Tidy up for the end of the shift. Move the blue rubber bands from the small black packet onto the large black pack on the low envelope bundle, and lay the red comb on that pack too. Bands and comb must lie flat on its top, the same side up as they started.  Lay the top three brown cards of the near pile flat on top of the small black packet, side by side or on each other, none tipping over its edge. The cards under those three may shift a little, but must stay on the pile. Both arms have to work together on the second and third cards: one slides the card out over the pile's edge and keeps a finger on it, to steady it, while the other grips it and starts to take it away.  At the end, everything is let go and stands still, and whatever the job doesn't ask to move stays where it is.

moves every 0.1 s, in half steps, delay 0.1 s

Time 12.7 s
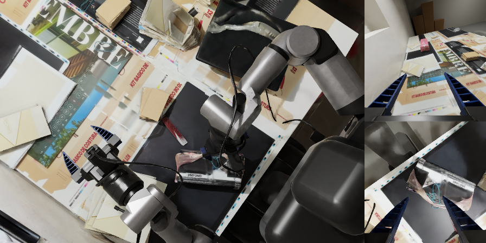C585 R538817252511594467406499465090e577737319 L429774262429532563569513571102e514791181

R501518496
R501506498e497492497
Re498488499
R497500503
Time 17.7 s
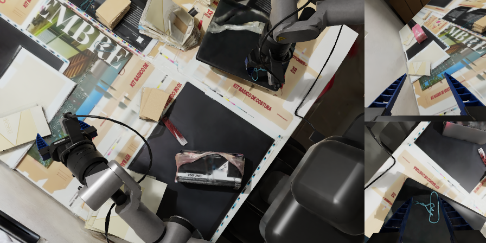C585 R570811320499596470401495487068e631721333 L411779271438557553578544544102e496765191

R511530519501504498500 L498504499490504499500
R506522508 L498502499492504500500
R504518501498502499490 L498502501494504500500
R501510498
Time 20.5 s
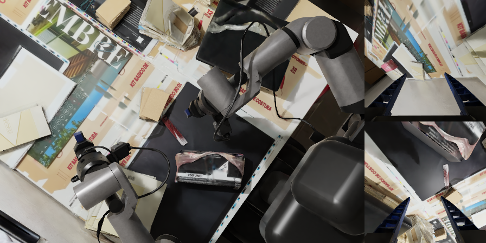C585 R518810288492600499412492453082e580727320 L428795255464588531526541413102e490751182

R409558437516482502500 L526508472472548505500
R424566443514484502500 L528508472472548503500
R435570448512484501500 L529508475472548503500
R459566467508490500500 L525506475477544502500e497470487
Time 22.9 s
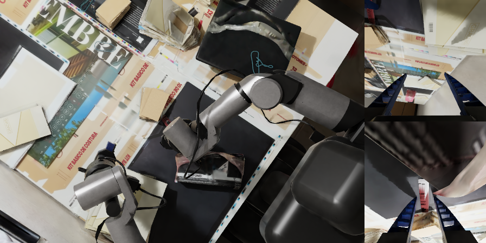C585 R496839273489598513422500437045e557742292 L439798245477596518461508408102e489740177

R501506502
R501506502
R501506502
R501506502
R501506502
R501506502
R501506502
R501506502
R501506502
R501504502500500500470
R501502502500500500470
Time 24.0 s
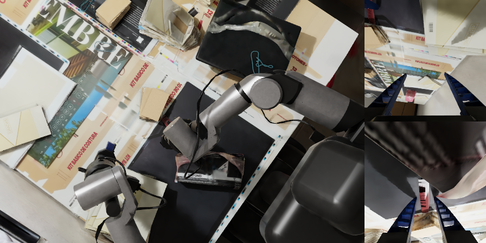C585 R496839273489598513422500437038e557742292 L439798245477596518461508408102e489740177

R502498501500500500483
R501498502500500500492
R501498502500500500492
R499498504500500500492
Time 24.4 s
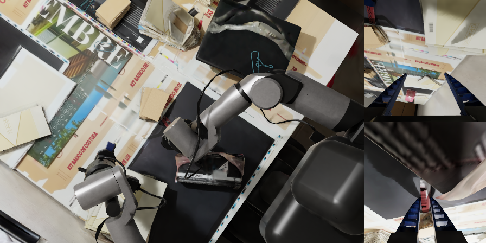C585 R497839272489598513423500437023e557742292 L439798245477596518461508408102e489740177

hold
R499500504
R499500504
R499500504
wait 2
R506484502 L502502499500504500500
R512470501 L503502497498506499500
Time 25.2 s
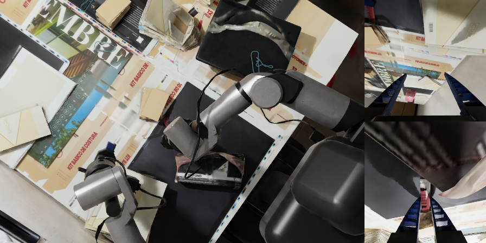C585 R497838273489599513422500437023e558741293 L439798245477596518461508408102e489739177

R517442505500504500490 L505502497496506499500
R519424507 L505500497496508499500e499476496
R519402523501504502490 L509502498496510499500e500470494
R526390536501508502490 L503500490495510503500
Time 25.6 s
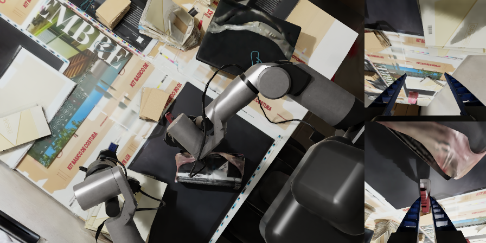C585 R501826275490599514421500439023e560732299 L441798245479596518457507410102e489738177

R532390554501510502490 L506500493494512500500
R537398563501510502490 L508502494494514498500
R547412574501512502490e563426551 L510502492494514498500
R552420579501512502490e570428547 L511502490494516500500e501476496
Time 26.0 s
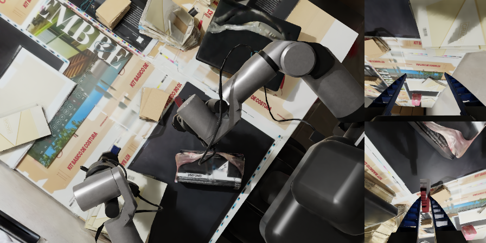C585 R508805287490598515416500445023e569719309 L441798243480597516449504414102e489735176

R558432594504512501490 L511502490492518500500e501472496
R562444597502514501490 L507500487492518500500
R567460600501514502490 L509502490492516498500
R569470600501514502490 L509502488492516498500
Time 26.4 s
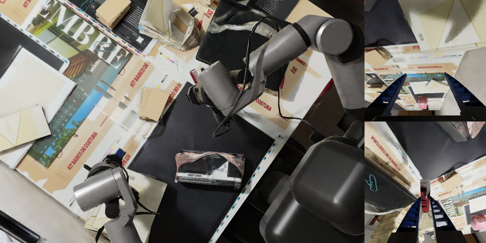C585 R520792305490598517411499453023e585709319 L444799241483598514439500421102e489732176

R570488603502516501490 L510502492494516498500
R572504603502518501490 L510502492494516498500e502478499
R571530599502516501490 L510502492494516498500e502474499
R567550594502516501490 L506498491494514500500
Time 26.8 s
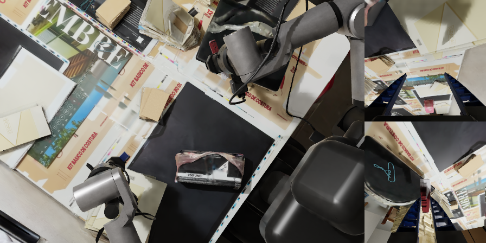C585 R534790327490597520407498464023e602708327 L446799240486598512430498429102e489730176

R556574572500514500490 L506500493496512501500
R544588553500510500490 L508500494496510499500
R530580526499506498490 L506502493496508499500
R520566511499504498490 L505502495496508499500e503482503
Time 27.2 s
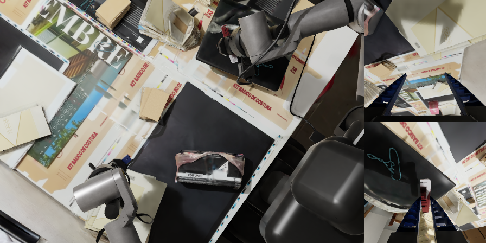C585 R543804341490597522404497471023e611713331 L447799238487599510425497434102e490728175

R505546503 L505502495496508499500e503478503
R506538500 L502498492496508501500
R502526499500502500490 L502498494498506499500
R502520499 L503500497498506499500
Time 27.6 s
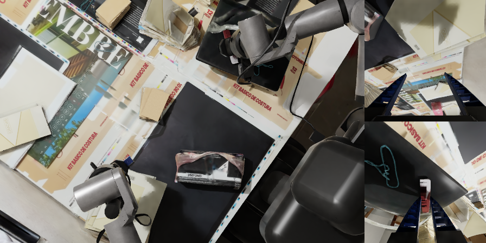C585 R544812343491597522404497473023e611717332 L448799238488599509421496438102e490726176

R501512498
R501506498
hold
hold
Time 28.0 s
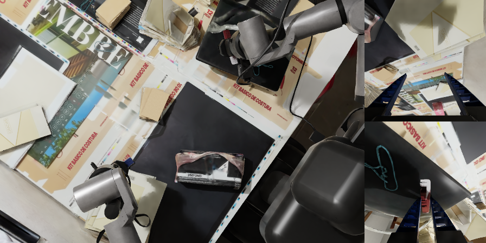C585 R544814343491597522404497473023e611717332 L448799237488599508420496440102e490726176

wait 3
R502500501500500500514 L506506508500506500500
R502498501500500500513 L512510516501512498500
R499482498497506503508 L518516525499516498500
R493466494496512507500 L519518530501518498500
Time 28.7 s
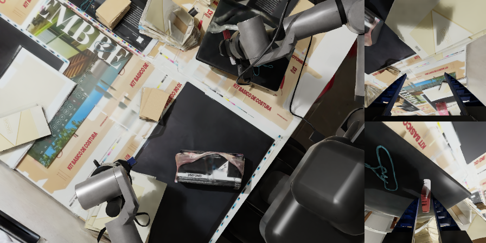C585 R544814342491597521403497474034e611717332 L450800239489599508417496445102e490726177

R474452487494520517500 L525522539501524498500
R463450476488528522500 L530524545501528496500e502502533
R446456468484536529500 L534524554501530496500e505502538
R436464461481540532500 L531522549501530498500
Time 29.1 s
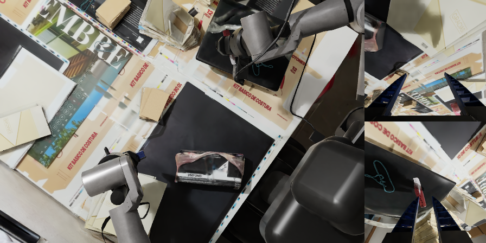C585 R539806339483597517402484494034e613715332 L455805248493599510408497462102e490728183

R431478453478540529500e493514502 L534524552502532499500
R428484452476540529500e486520505 L535526550503530497500
R426494450472540528500 L535524555503530497500
R428500452472540528500 L535524555503530497500
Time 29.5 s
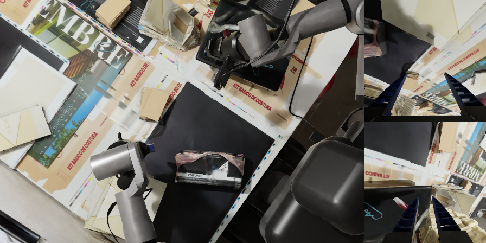C585 R525802330466594509411465529034e611717332 L462810258497599512401499485102e491731190

R426506450471540525500 L535524555502532499500
R429510447469538525500 L534526552504532499500
R426512450467536524500 L529526547505528497500
R429518448465534522500 L524526541505524497500
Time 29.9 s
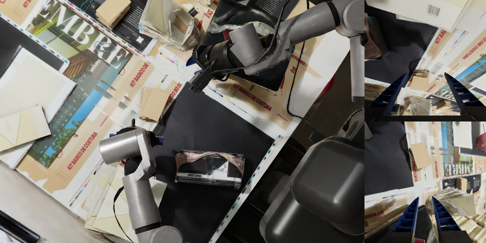C585 R509803320450586502433460563034e606722332 L469815268501599514400499509102e493735199

R428522450463534522500e471554499 L522524535504520499500
R431526449462534521500e472564497 L520522528502516499500
R432534451458534520500 L511518519502512499500
R434538450456532520500 L510516517502510499500
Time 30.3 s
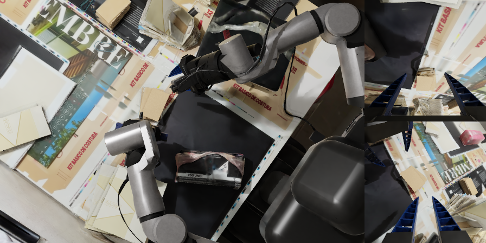C585 R494808310436576494459472587034e600732331 L473820274503599515403500524102e495739204

R441544458459530516500 L507516512502510499500
R446550459459526514500 L508516510502508499500
R460546471466520512500 L504514507502504499500
R476544481475514508500 L502512507502504499500
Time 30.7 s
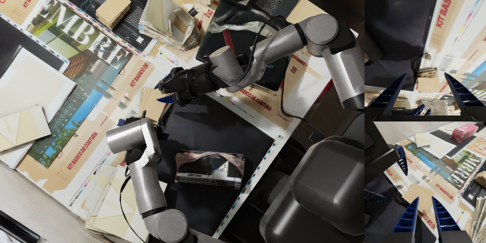C585 R482817301425565488481496598034e595747329 L474824276505599515405500531102e496741206

R486534492482510506500 L501506504
R493530496486508505500e507544487
R496514501493504502500e508528494 L501498504
R498504499 L501498504e499490502
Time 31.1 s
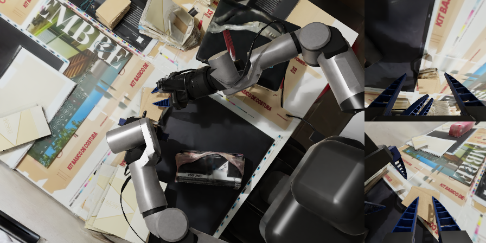C585 R480824299422561485487508599034e595756326 L474825276505599516405500532102e497742207

R496494501 L501498504e499490502
R498496501 L497500497
R498496499
hold
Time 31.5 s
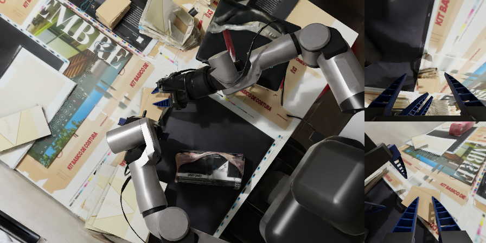C585 R480824299422561485488508599034e595757326 L474825276505599516405500532102e497741207

hold
hold
hold
hold
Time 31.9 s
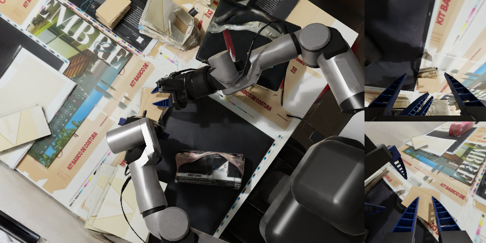C585 R479824299422560485488508599034e595757326 L474825276506598516405500532102e497741207

hold
R502512501 L499512502502502499500
R505524503 L499526504505504497500
R505526503502502501500 L499530502505504497500
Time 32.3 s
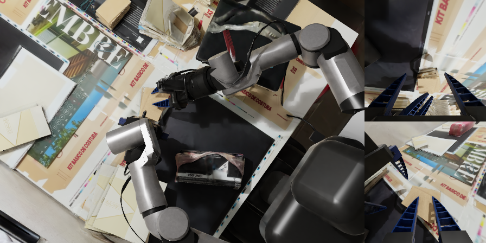C585 R479825299421560485487508599034e596758326 L474826276506598517406500533102e497742207

R505522503 L503524505505504497500
R502510501 L503512505
L503502505
L501498504
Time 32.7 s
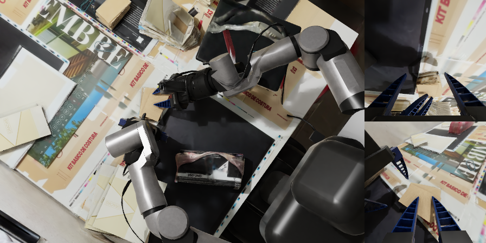C585 R480828299421560486488507599034e596760325 L474830276507598519406500535102e497745207

L503498505
L503498503
L503498503
hold
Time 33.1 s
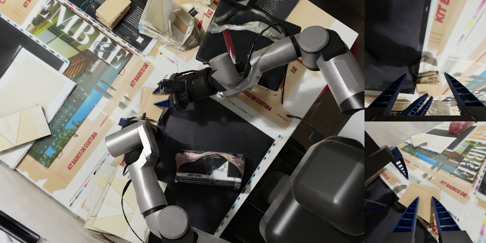C585 R480828300421560486488507599034e596760325 L474830277508598519406500535102e497745207

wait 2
R500502500
R500504500
R501504498
R502504499
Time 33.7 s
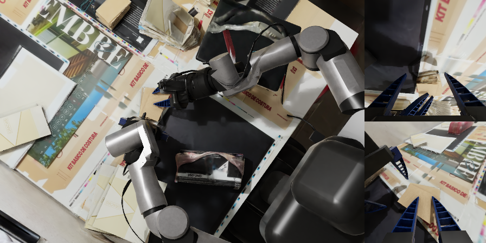C585 R480828300421560486488507599034e596760325 L474830277508598520406500535102e497745207

R502504499
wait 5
R503492503
R506482508
R518482525
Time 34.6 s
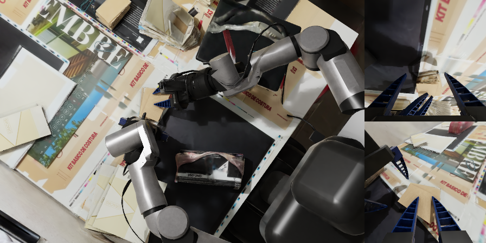C585 R481828300421560486488508599034e597760325 L474830277508598520406500535102e497745207

R527486540
R526502536
R518510525
R505510503
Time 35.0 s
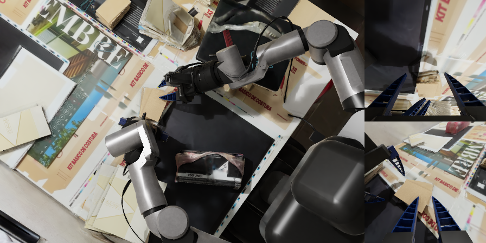C585 R485827305421560486488508599034e601757328 L474830277508598520406500535102e497745207

R495506495
R492498492
R496496499
R497496503
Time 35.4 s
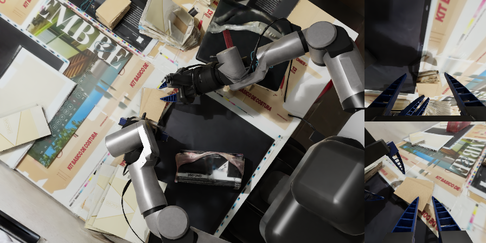C585 R486829304422560486488508599034e601758327 L474830277508598520406500535102e497745207

R497496503
R497496503
R497496503
R497496503
R498496501
R498496501
hold
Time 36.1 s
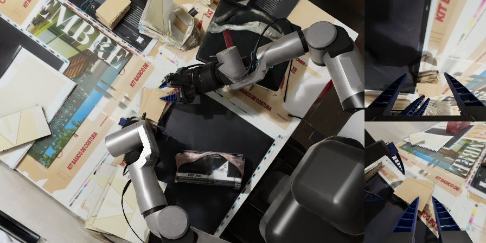C585 R485829305421560486488507599034e601758327 L474830277508598520406500535102e497745207

hold
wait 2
R498500493 L500502500
R495500486 L500504500
R494500476
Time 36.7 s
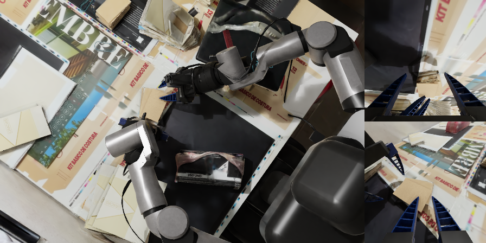C585 R485828305421560487488507599034e601758327 L474830277508598520406501535102e497745207

R492500473
R492500475
R491500477
R493500478
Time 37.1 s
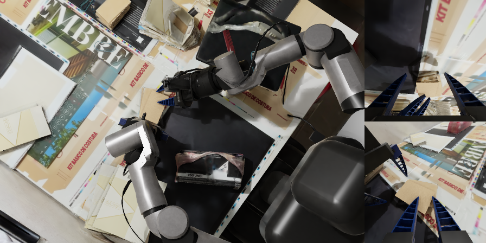C585 R483828301421560487488507599034e599760326 L474831277508598520406501535102e497745207

R494500476
R494500476
R492500475
R493500480
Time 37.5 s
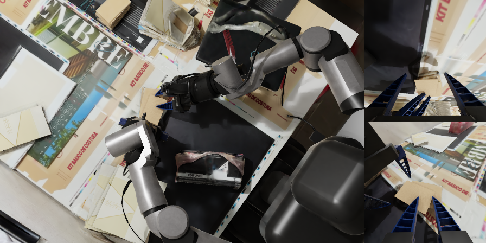C585 R482828297421560487488507599034e598762325 L474831277508598520406500535102e497745207

R494500482
R499502489
R500500492
R502500494
